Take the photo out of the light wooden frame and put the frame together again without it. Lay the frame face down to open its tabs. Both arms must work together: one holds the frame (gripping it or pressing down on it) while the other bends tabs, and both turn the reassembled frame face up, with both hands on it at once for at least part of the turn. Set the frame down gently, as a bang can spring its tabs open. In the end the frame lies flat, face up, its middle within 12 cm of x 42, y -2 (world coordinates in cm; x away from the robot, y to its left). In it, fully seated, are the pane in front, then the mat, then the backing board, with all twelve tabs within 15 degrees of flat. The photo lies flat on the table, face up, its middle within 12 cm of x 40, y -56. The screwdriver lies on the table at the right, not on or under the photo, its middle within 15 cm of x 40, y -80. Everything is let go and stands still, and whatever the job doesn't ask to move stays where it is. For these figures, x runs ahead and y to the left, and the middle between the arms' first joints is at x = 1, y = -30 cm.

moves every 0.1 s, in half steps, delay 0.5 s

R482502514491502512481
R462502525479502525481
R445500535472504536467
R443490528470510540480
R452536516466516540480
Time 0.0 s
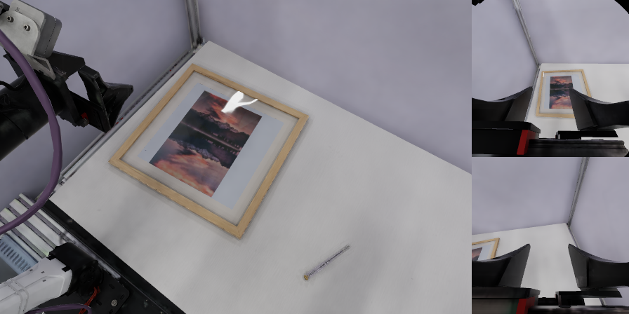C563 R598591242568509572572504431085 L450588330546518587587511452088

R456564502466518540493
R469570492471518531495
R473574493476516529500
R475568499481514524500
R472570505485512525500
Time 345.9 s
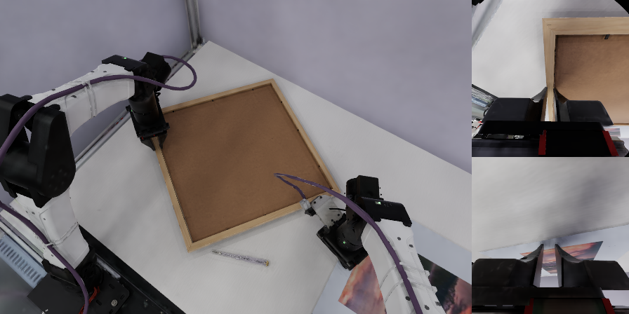C563 R566688280501600498578500562027 L447678348491599507593506536015

R469516521507498512500 L495498503
R469516521507498512500 L496498501
R469516521508498510500 L496498501
R469516521508498510500
R469516521507498512500 L497500497
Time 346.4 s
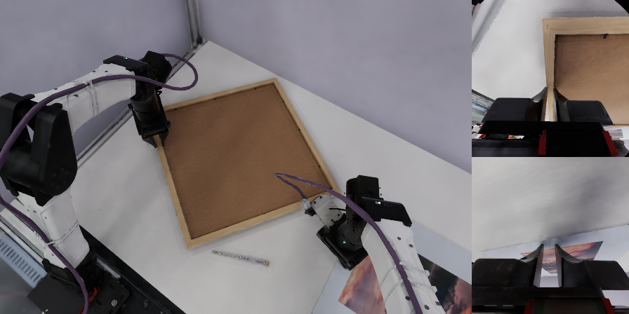C563 R566688280501600498578500562027 L447679350492599509594504534015

R469516521507498512500 L497500497
R469516521507498512500 L497500497
R469516521507498512500 L497500497
R469516521508498510500 L497500497
R469516521508498510500 L497500497
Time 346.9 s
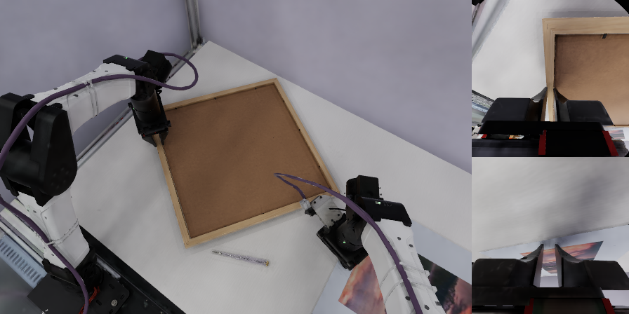C563 R566688281501600499578500562027 L447679350491599510594505533015

R469516521507498512500 L497500497
R469516521507498512500 L497500497
R469516521507498512500
R469516521507498512500
R469516521507498512500
R466514526508498510500 L499506498500496500490
R463514529508498510500 L500512500502492499490
R460512533508498510500 L500520500503492497490
R459510535508498510500 L499526498502492494490
R464508532508498510500 L501530498504494493490
R470506527508498510500 L501528496504494493490
R480498519510498509500 L503526497505494491490
R488488513510498509500 L503520497505494491490
R484470514510498509500 L503516497505494491490
R482452514510498509500 L503512497505494489490
R451444512512488509505 L501516490502494492490
R424436512514476510505 L500522485500494494490
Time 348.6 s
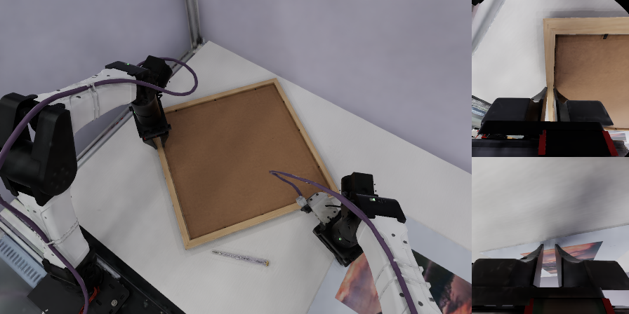C563 R564688282501600499578500562027 L447684350492599512594504534015

R414434512514472508500 L498526483497494495490
R403430507516466509500 L498526483495494496490
R405436499516462509500 L498526483495494496490
R423446493512466508500 L498526483495494496490
R420450497512464508500 L498526483495494496514
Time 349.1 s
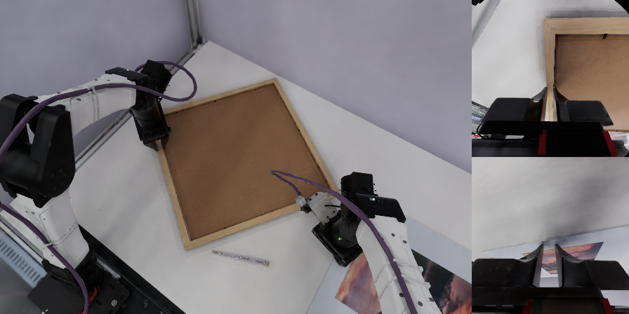C563 R561688282499600499577501564031 L447685350493599514594502534015

R416452498514462508500 L498526483495494496509
R424456498512466508500 L498526483495494496508
R416452498514464508500 L506522485494496492500
R412450503516462509500 L504522485494496492500
R425452502516466509500 L504520485493496494500
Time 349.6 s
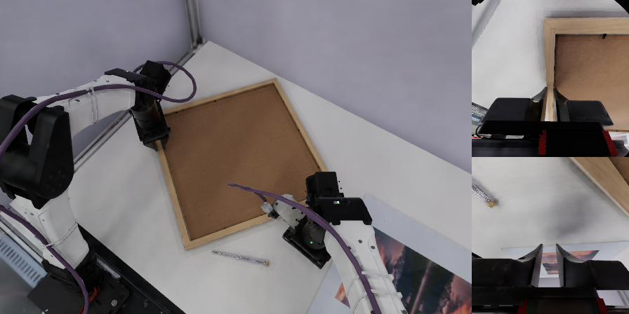C563 R543682282497600502561501579031 L446685350492599515594502534020

R417452500516464509500 L504520485493496494488
R419454501516466511500 L504520485493496494488
R423456502516466511500 L504520485493496494491
R429462503516470511500 L500520484493496496485
R440466506516476511500 L500520484491496495485
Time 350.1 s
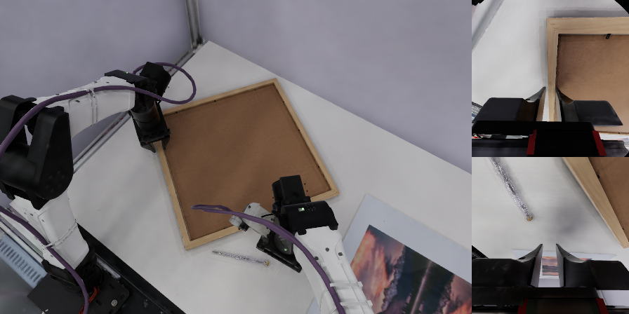C563 R527680280495600502543500590031 L446685350492598515594503534023

R450468509516480511500 L500520484491496495485
R456470509516484511500 L500520484491496495490
R461470508514486510500 L500520484493496496490
R462472508514486510500 L500520484491496495490
R464470511514486510500 L500520484491496495490
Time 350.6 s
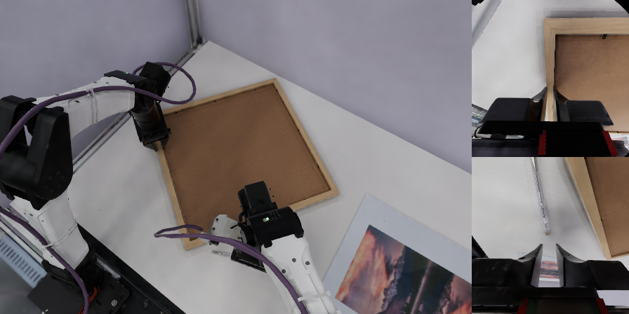C563 R516679278493600503528499596031 L446685350493598516594501534015

R464472511514486510500 L500520484491496495490
R464474509512488509500 L500520484491496495490
R469474508512490509500 L500520484491496495490
R475474510512490509500 L500520484491496495490
R479474509510492509500 L500520484491496495490
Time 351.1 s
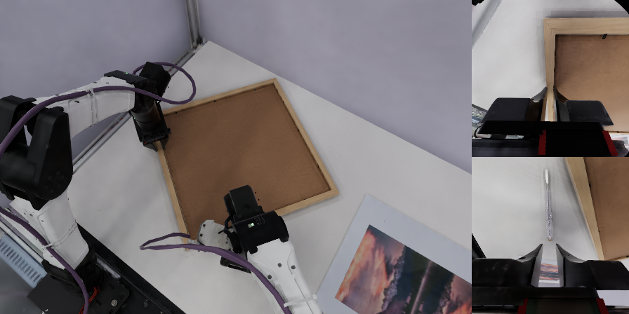C563 R511679278492600504523498597031 L446685350493598516594501534015

R483474510510494509500 L500520484491496495490
R483474508510494509500 L500520484491496495490
R483474508510494509500 L500520484491496495490
R483474508510494509500 L500520484491496495490
R488476507509496506500 L500520484491496495490
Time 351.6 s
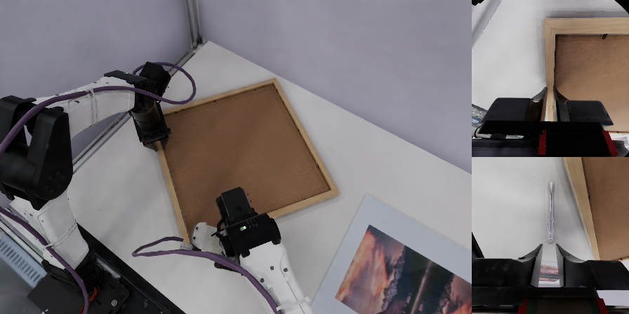C563 R509679278492600505520497598031 L446685350493598516594501534015

R492482506505498504500 L500520484491496495490
R497494503 L500520484491496495490
L500520484491496495490
L500520484491496495490
L500520484491496495490
L500520484491496495490
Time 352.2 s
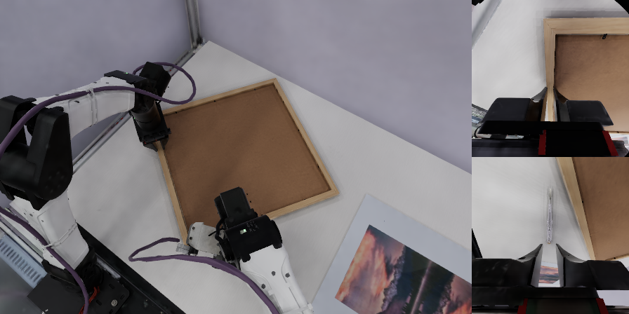C563 R507675279487599509518494598031 L446685350493598516594501534015

R497520503498504499500 L500520484491496495490
R494536509496508499500 L500520484491496495490
R492550508494508498500 L500520484491496495490
R494562507490508497500 L500520484491496495490
R497560503490506497500 L500520484491496495490
R497550503492506498500 L500520484491496495490
R499540504494506498500 L500520484491496495490
R499536504494506498500 L500520484491496495490
R499536502494506498500 L500520484491496495490
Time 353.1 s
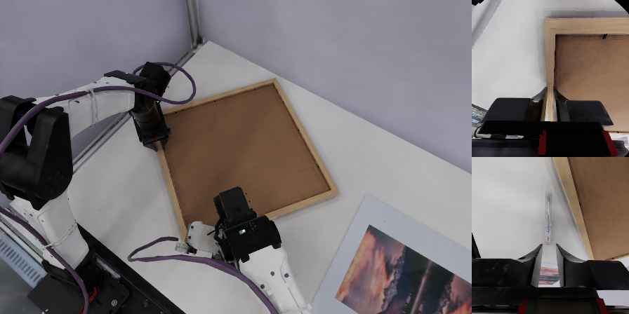C563 R506680279488599507518495598031 L446685350493598516594501534015

R500536500494506498500 L500520484491496495490
R499534502494506498500 L500520484491496495490
R500534500494506498500 L500520484491496495490
R500534500494506498500 L500520484491496495490
R500532500494506498500 L500520484491496495490
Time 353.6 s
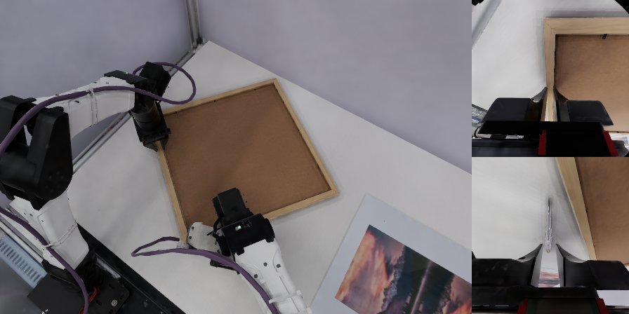C563 R506684280489599505518497598031 L446685350493598516594501534015

R500526500496506499500 L500520484491496495490
R501524498496506499500 L500520484491496495490
R501522498496506499500 L500520484491496495490
R501522498494506498500 L500520484491496495490
R501522496494506498500 L500520484491496495490
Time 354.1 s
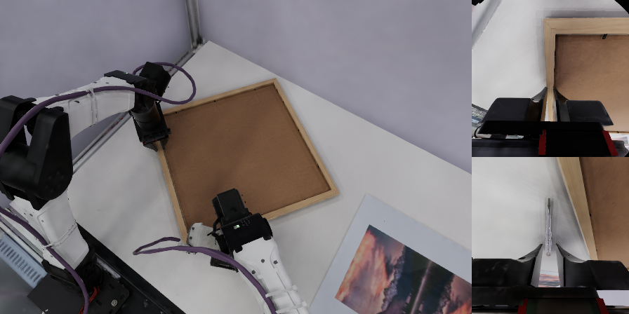C563 R506686280489599504518498598031 L446685350493598516594501534015

R501520496494506498500 L500520484491496495490
R501512498 L500520484491496495490
R502512499 L500520484491496495490
R502512499 L500520484491496495490
R501512498 L500520484491496495490
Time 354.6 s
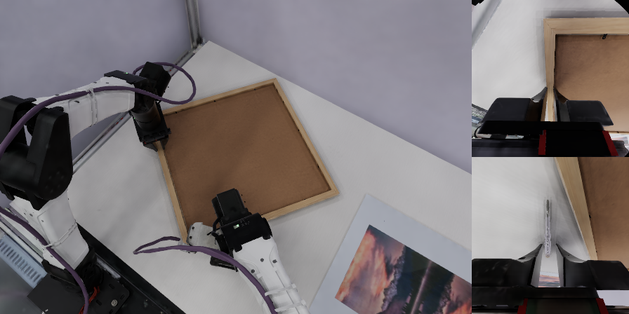C563 R506688280490599503519499598031 L446685350493598516594501534015

R501512498 L500520484491496495490
R501512498498500499494 L500520484491496495490
R501510498498500499494 L501520482491496495490
R501510498498500499488 L500520484491496495490
R502512499498498499491 L500520484491496495490
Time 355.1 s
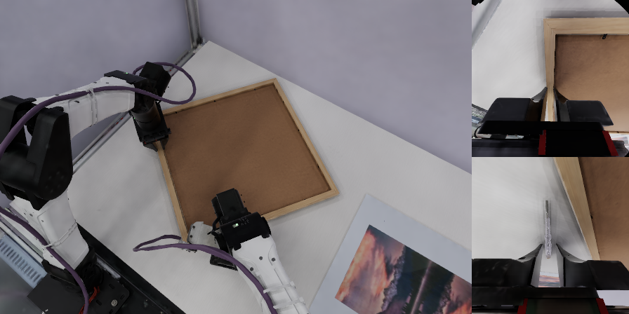C563 R506688280490599503521499598031 L446685350493598516594501534015

R502512499498498499494 L500520484491496495490
R503510497 L500520484491496495490
R501510496 L500520484491496495490
R503510497 L500520484491496495490
R503510497498498499494 L500520484491496495490
R503510497498498499494 L500520484491496495490
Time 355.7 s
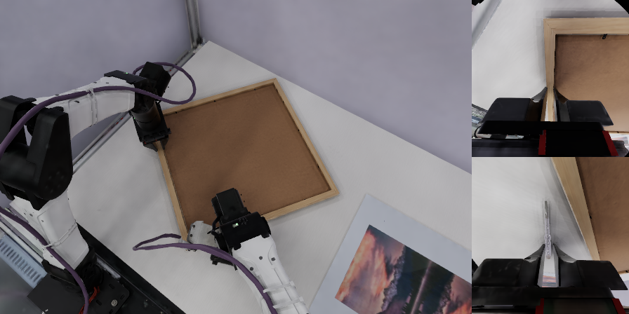C563 R505688280490599504522499598019 L446685350493598516594501534015

R503512497498498499490 L500520484491496495490
R501512496498498499492 L500520484491496495490
R504510495498498499492 L500520484491496495490
R504510495498498499495 L500520484491496495490
R502512494498498499495 L500520484491496495490
R502510494498498499504 L500520484491496495490
R502510494 L500520484491496495490
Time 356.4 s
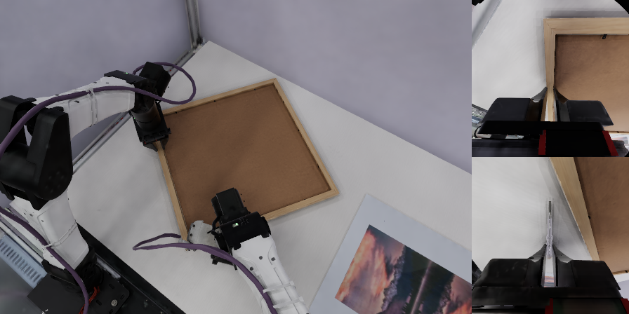C563 R505688280490599504522498598012 L446685350493598516594501534015

R502510494 L500520484491496495490
R504510495 L500520484491496495490
R502512494 L500520484491496495490
R502512494 L500520484491496495490
R502510494 L500520484491496495490
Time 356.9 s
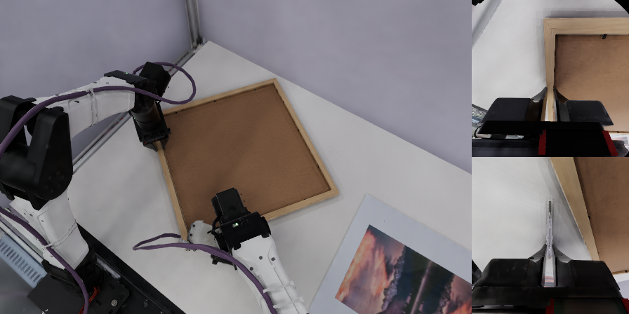C563 R505688280490599504522498598012 L446685350493598516594501534015

R504510495 L500520484491496495490
R504512495 L500520484491496495490
R504510495 L500520484491496495490
R501506496 L500520484491496495490
R502500501498500499500 L500520484491496495490
R502492501 L500520484491496495490
R502484501 L500520484491496495490
R502472499 L500520484491496495490
R502460501 L500520484491496495490
R502448501 L500520484491496495490
R502438501 L500520484491496495490
R522440502502506501500 L500520484491496495490
R543446503502514501500 L500520484491496495490
R569448506502524501500 L500520484491496495490
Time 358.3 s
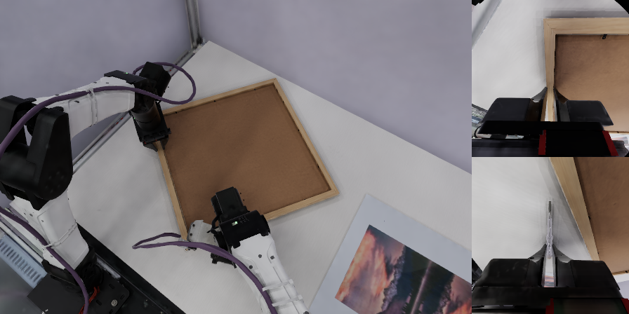C563 R505687281490599503522500598012 L446685350493598516594501534015

R592444513504532499500 L500520484491496495490
R584442511506528500500 L500520484491496495490
R585440507506530500500 L501512490494498498490
R584440504508530500500 L501502496496498499490
R585438500508530500500 L500496500498500501490
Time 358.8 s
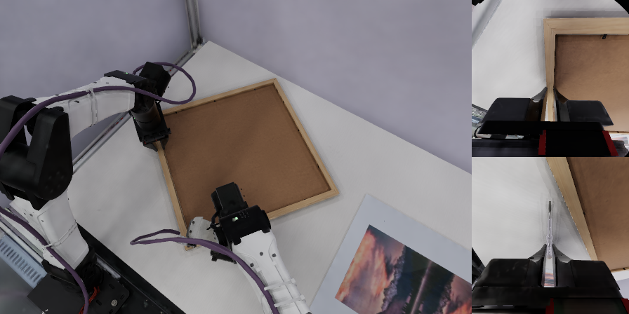C563 R508685281490600502525501597012 L446685350493598516594501534015

R594440497509532498500 L500492500496500501490
R602442493509534498500 L500486500493500502490
R596446491507534498500 L502482501491500504490
R596448489509534498500 L503478503493504504490
R596448489509534498500 L504480501495506505490
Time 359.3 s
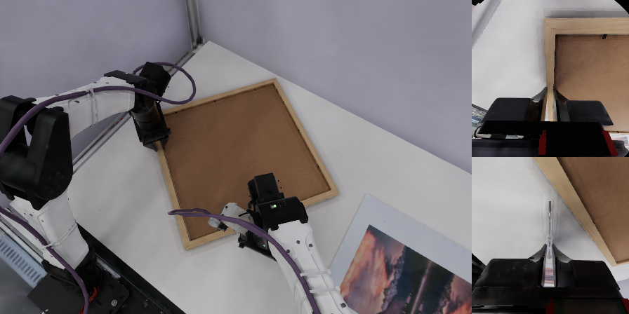C563 R525684285491600503545501589012 L446685350493598516594501534015

R591450486509532498500 L504480499495508503490
R592448488511534497500 L506482502495514503490
R594448484511534497500 L505484504495520503490
R587448484511532497500 L509486505495524503490
R590448483512534495500 L514488504496528501490
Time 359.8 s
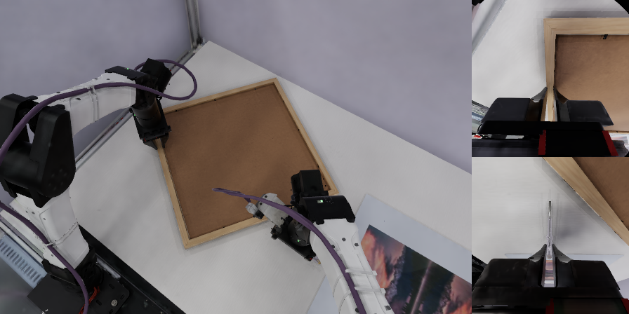C563 R542684284492600503561502579012 L446684351491599514594503534015

R593448480512536495500 L516488502496534501490
R586450480512534495500 L516490500496534501490
R591450477512534495500 L522490502494538500490
R592450473510534494500 L529492506494540498490
R586450474510532494500 L534492505494540498490
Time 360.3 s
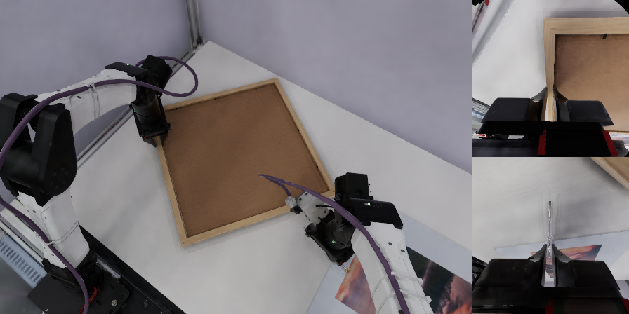C563 R559683282493600505576503565012 L446682353491598515595504531015

R587448470510534492500 L537492502494542498490
R588448468510534492500 L537492500495542496490
R583448469510532492500 L539490500495542496490
R588448466510534492500 L539490502495542496490
R591448465510536492500 L542490505495542495490
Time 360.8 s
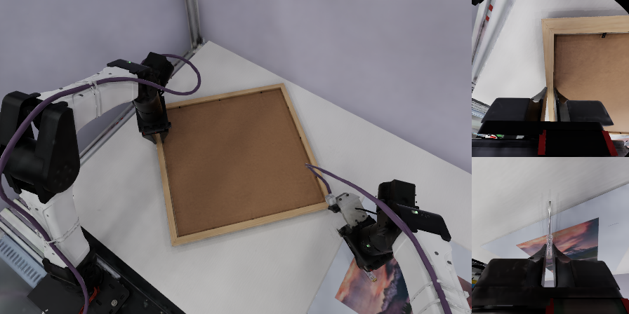C563 R576683277494600506588503547012 L446682355491598516598506520016

R586448467511534491500 L542490505495540495490
R587448464511534491500 L546490504493540494490
R589446464509534490500 L549490503493540494490
R586446467509532490500 L549488503493540494490
R589448462509534490500 L552488500493540494490
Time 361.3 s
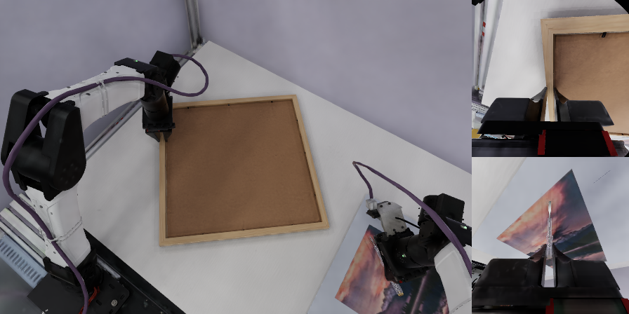C563 R593683269495600507597503525012 L449682357492598517600507503016

R585456453506534491500 L552488498493540494490
R576464448504532493500 L552488498494538492490
R577466446502532494500 L553490496494538492490
R577466444502534494500 L555490494494540492490
R573470445502532494500 L555488494494538492490
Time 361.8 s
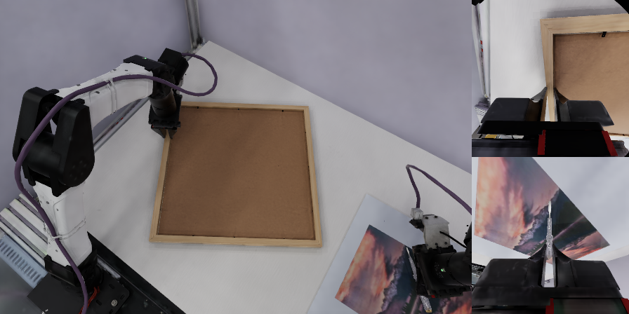C563 R609681262499599511600501504012 L453682359494598518599508489016

R569478436499534496500 L560488494494540492490
R568482432499534496500 L565488491494540492490
R565484437499532496500 L563488490492538492490
R566484433499532496500 L564488486492538492490
R568484432500532494500 L564490484492536492490
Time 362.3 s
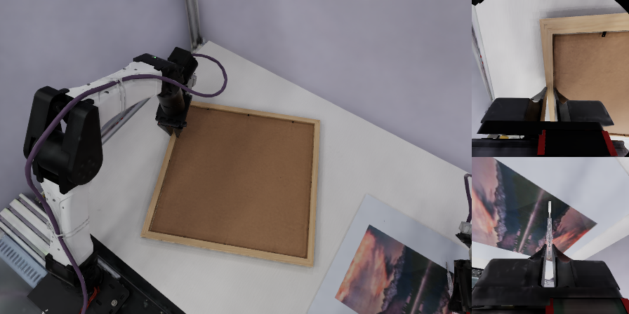C563 R622680253502599512599499486012 L457683361496598518597509477016

R565482435500530494500 L561490483492534492490
R565484431500532494500 L566490479492536492490
R565482431500532494500 L571490476492538492490
R550480447500524494500 L562490478492532490490
R542478453500520492500 L563490476492532490490
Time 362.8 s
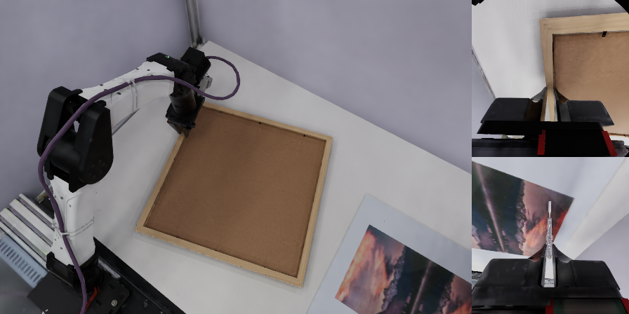C563 R633683241503599511594500466012 L464683361498598518592509463016

R534476460500516494500 L561492475492530490490
R529474471500512492500 L560494477492528490490
R524474480500508492500 L560498477493528488490
R518472486500506492500 L549502478494522486490
R515470492500504492500 L540504482494516484490
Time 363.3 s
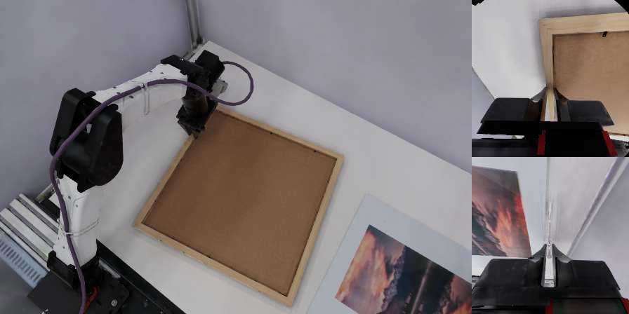C563 R643685229504599510587501450012 L471683360500599517587509451016

R514470494500504492500 L533508486495508482490
R514470494500504492500 L530510488495502482490
R514472494500504492500 L526512487494502484490
R512474493500502494500 L525518484492502485490
R508478492500502494500 L524522480491500487490
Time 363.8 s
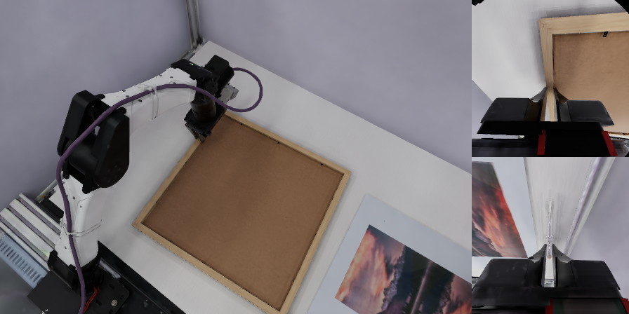C563 R645686226505599509585501447012 L475685358502599516583507445016

R505480495 L521526477489500489490
R499484496 L519532474486500490490
R498484499 L518536474486500492490
R498486499 L518534474486500492490
R496492499 L518534474486500492490
